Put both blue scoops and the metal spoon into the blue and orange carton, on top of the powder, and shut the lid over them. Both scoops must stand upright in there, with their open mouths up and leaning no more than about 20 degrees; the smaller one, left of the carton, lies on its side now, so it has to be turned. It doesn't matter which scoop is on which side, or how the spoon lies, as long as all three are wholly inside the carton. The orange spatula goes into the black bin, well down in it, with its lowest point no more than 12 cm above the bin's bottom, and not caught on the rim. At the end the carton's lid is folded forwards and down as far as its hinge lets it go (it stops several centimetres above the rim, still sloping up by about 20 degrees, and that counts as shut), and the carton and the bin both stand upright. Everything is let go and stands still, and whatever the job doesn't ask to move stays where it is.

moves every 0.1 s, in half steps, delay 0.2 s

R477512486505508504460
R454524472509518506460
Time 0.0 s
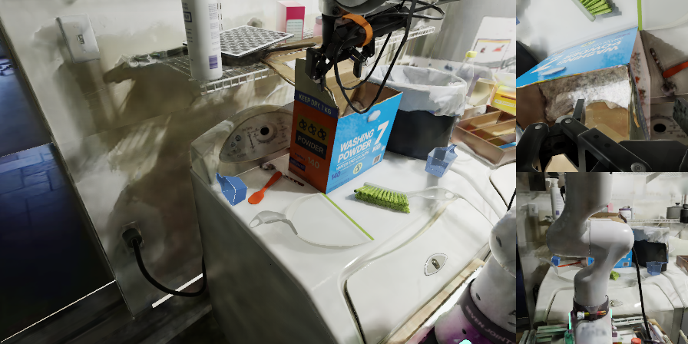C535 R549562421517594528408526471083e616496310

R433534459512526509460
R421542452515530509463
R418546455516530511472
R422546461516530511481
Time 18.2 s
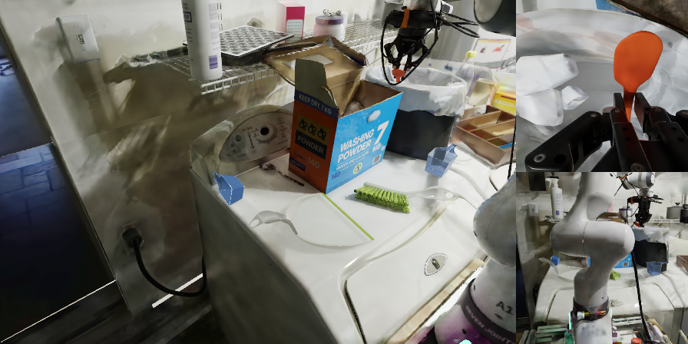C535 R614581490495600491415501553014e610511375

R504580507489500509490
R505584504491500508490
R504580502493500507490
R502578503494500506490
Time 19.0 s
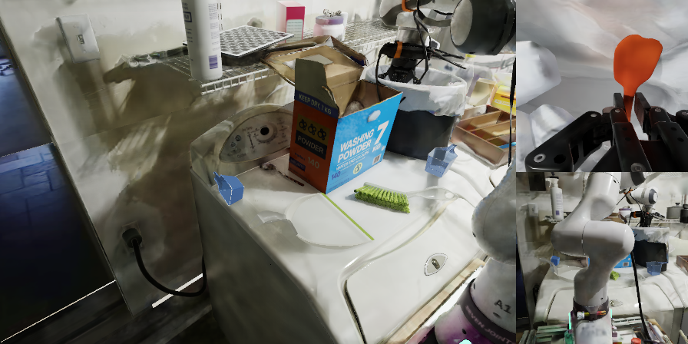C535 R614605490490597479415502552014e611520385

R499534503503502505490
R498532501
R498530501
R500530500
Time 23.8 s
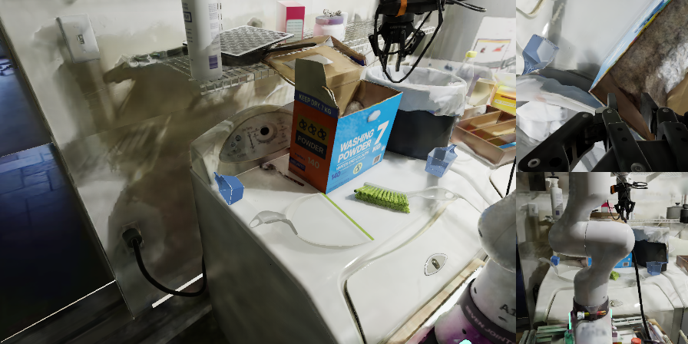C535 R592564459511599499402511518026e610496342

R466500441501488494500
R464500438504488495500
R463500436504486495500
R456500429503484493500
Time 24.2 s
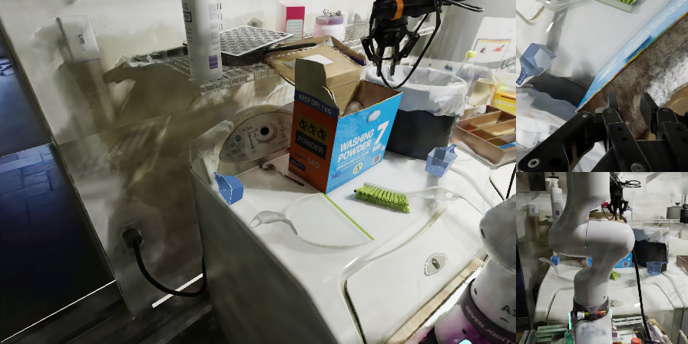C535 R585564448514599501401514509026e611495333

R465500444502488496500
R463498440504488495500
R462498439503488493500
R455498431503484493500
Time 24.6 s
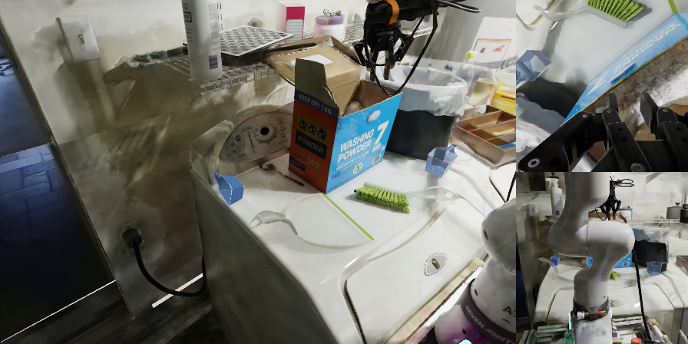C535 R578564440516599502401516502026e612495327

R464498445501488494500
R464498442501488494500
R462496439501488494500
R457496430501486494500
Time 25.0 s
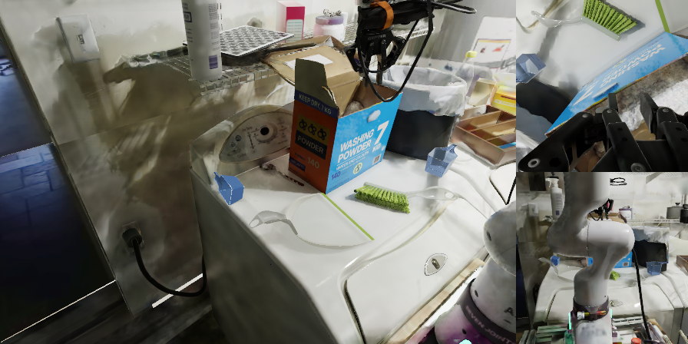C535 R571564431519598505402519495026e613495320

R467496443501488494500
R460500443500488493500
R454506444500486493500
R444510440499484491500
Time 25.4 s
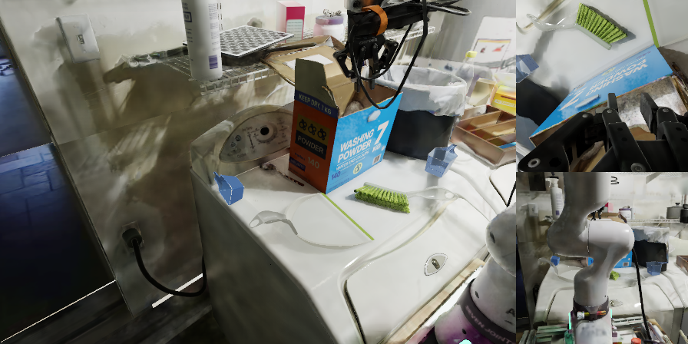C535 R564564422520598509403521488026e615495315

R457508454497488492500
R452514464497488492500
R445520473497486492500
R431528477499484491500
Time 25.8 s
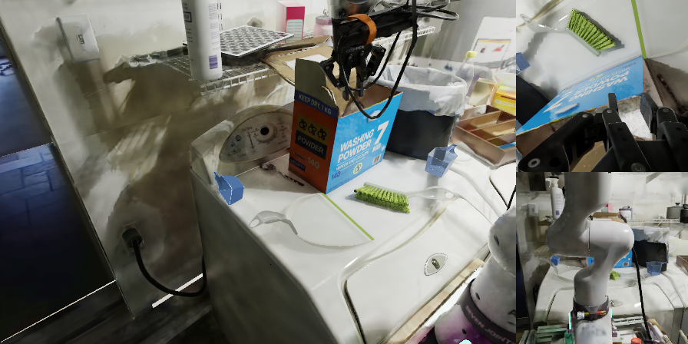C535 R555566414523597511405525480026e615496313

R442524486499488494500
R434532496499488494500
R429538507499486494500
R416546509499484494500
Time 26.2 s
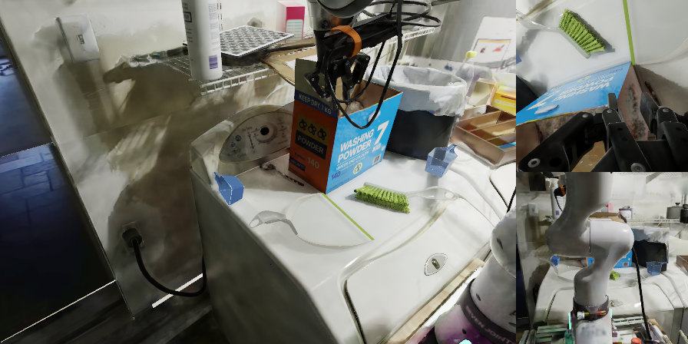C535 R547569409525596514408528473026e613495315

R429536511500488496500
R426538513499488494500
R422540518499486494500
R412546521499484494500
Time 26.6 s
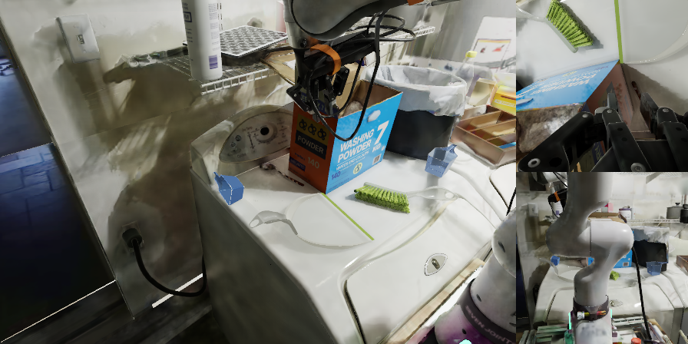C535 R538576409527595517411531466026e609495319

R426538520497488495500
R432546528497488495500
R435554536499486494500
R432566542499484494500
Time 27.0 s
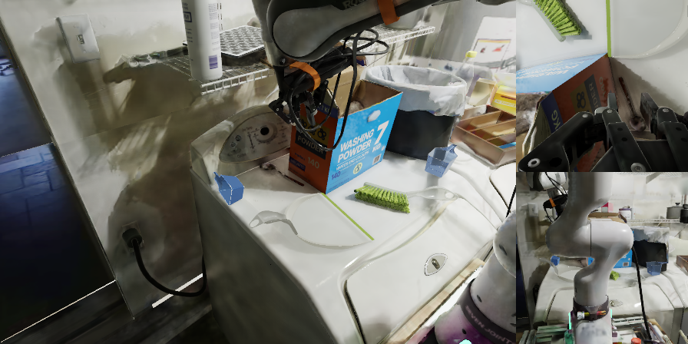C535 R529583409528594520416534459026e604495326

R444554535499488494500
R451560542497488495500
R459564551499486494500
R461572559499484494500
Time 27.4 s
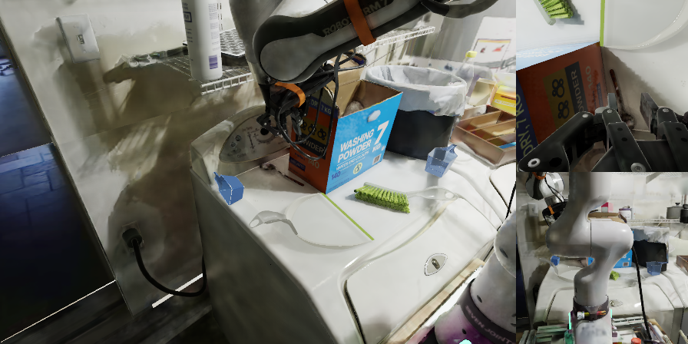C535 R522593414530593524421538452026e599496334

R468560548497488495500
R472564553497488495500
R474566561499486494500
R477574569499484494500
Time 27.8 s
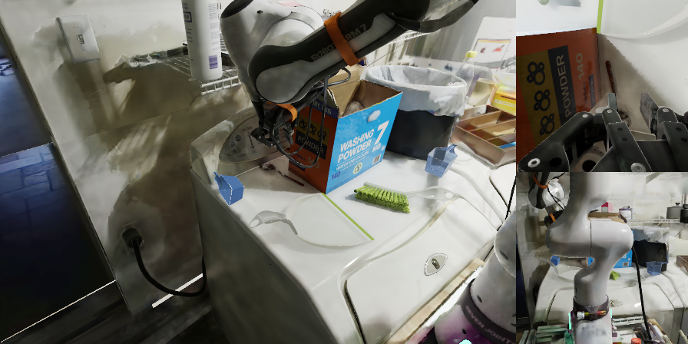C535 R520601418530592526425540447026e595498340

R480562559497488495500
R481566561497488495500
R481568568497486495500
R481572573497484495500
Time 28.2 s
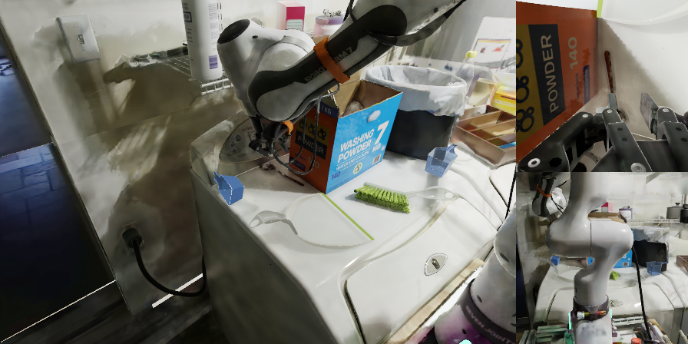C535 R518611424531590529430542443026e590500347

R483562564497488495500
R486556561497492495500
R486548558496496498500
R487540555
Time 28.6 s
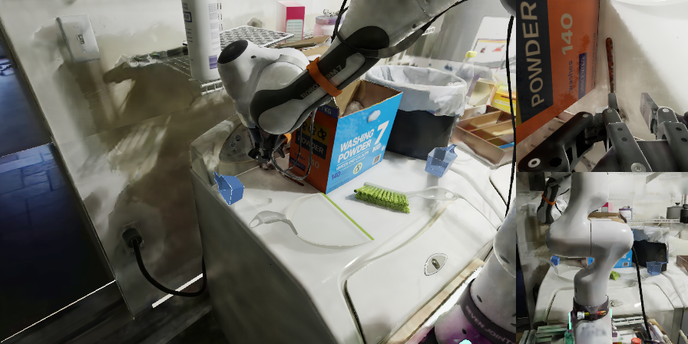C535 R517619431531590531434544439026e587504354

R488536552
R490532549
R490528544
R492526540
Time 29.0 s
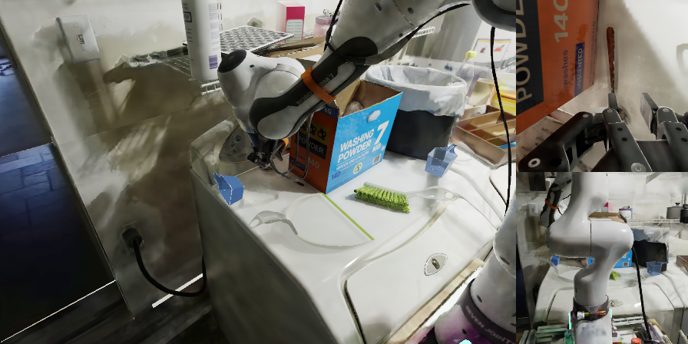C535 R516624435531590531435544438026e585506358

R494524539
R494522539
R494522539
R494518536
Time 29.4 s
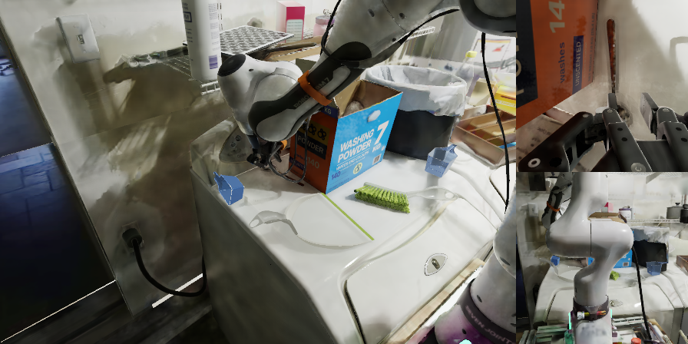C535 R516627437531590531435544438026e583508361

R496516531
R496512528
R497510525
R497508525
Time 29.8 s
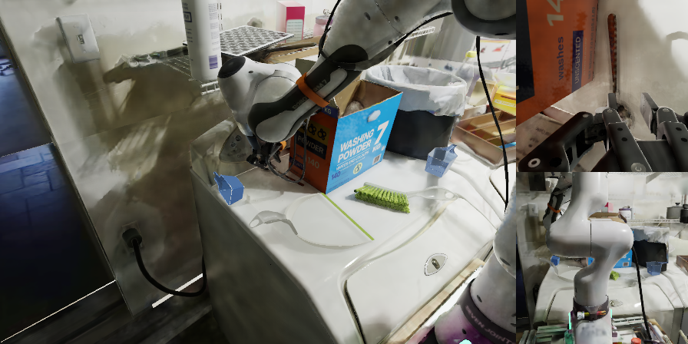C535 R515628439531590531435543438026e583509362

R497508525
R497508521
R497508514
R499504506
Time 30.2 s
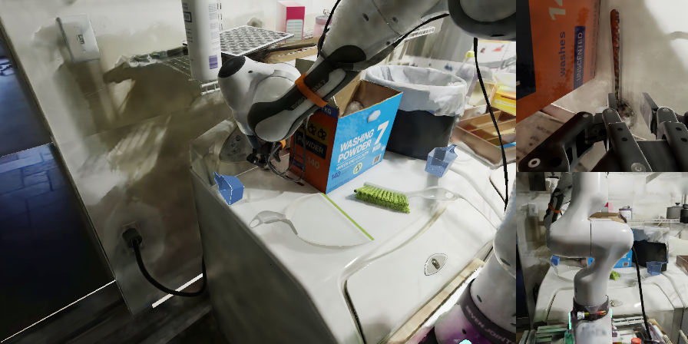C535 R515629441531590530435543438026e582510363

hold
R501496497
R502494496
R502494496
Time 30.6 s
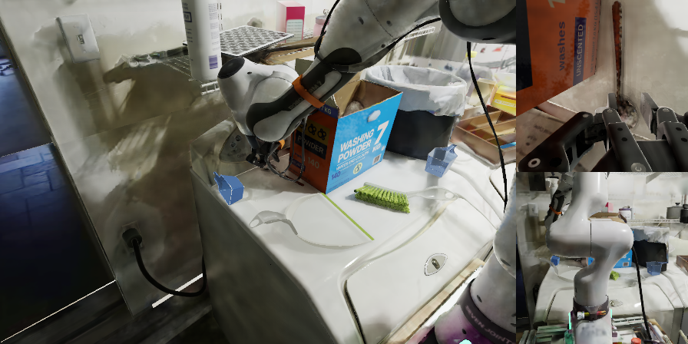C535 R515630442531590530435543437026e581511364

R504496495
R504496495
R505496497
R505496497
R506496499
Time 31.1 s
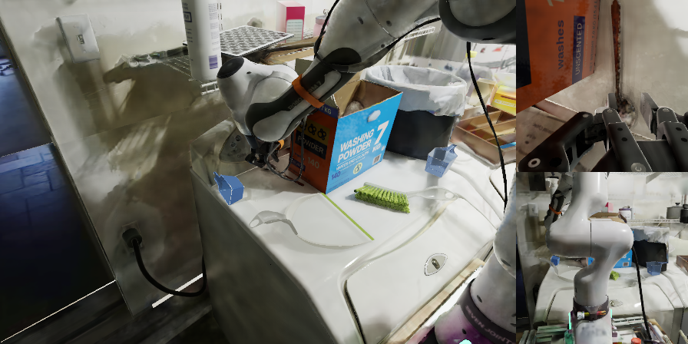C535 R514630442531590530435543437026e581511364

R506496499
R503496498
R503496498
R501498497
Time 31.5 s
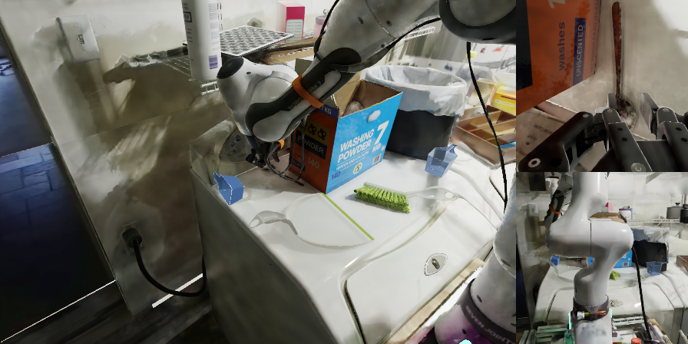C535 R515629442531590530435543437026e581511364

R501498497
hold
hold
hold
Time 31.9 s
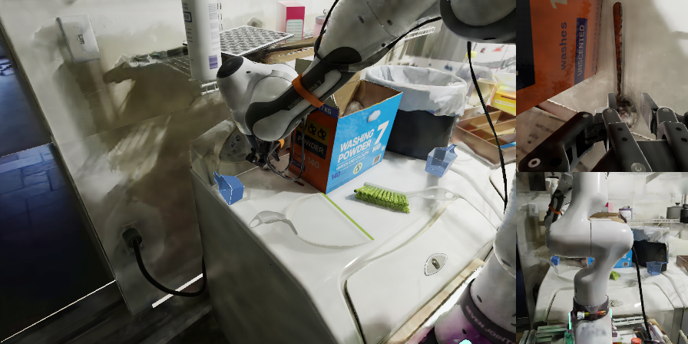C535 R515629442531590530435544437026e581511364

hold
R509518504
R515534509502498499500
R518548517
R514558522
R504556521
R497552518
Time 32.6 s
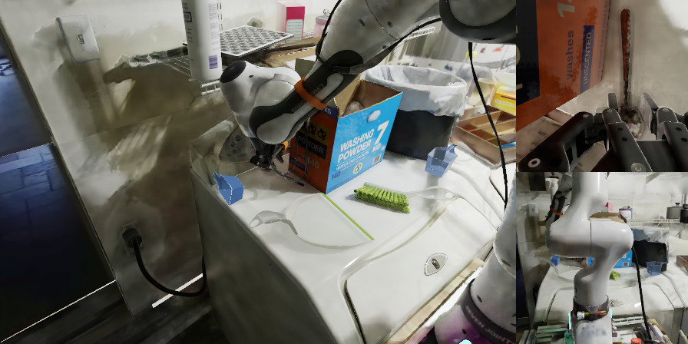C535 R519633443534589531437546437026e581511365

R491540515500500504494
R489532512501500506494
R485524509501500506490
R483522511501500506495
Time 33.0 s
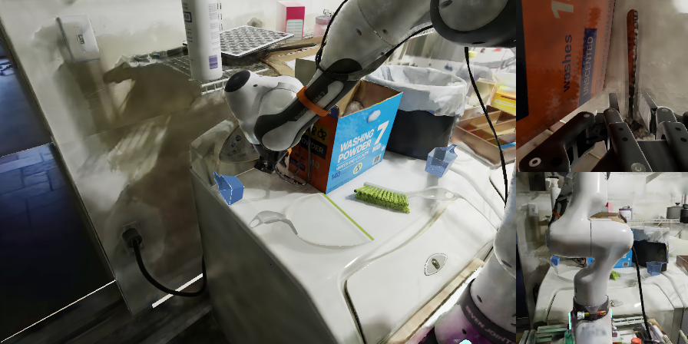C535 R521637444534589531438546437020e581513367

R485520509501500506482
R485520509501500506486
R485518509501500506488
R482518509501500506500
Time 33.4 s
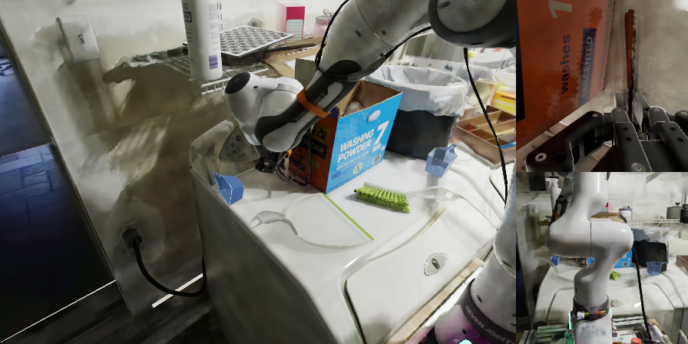C535 R521637445534589531438546437003e581513367

R485518507501500506500
R485518507
R485518507
R485518507
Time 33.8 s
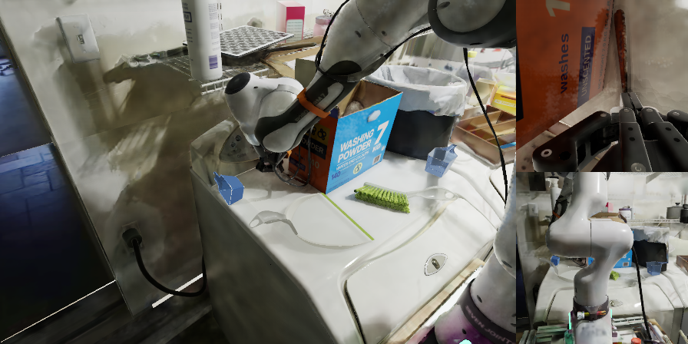C535 R521637445534589531437546437000e581513367

R485518507
R485518507
R485518507
R477496498
R470474486
R462454477
R463432467
R477438470
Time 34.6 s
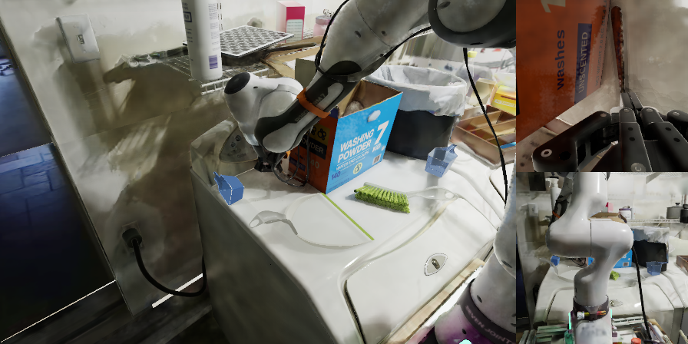C535 R518636444532589532437545437000e581512366

R493452474
R503468479495504496500
R510480482493504497500
R508486486493502497500
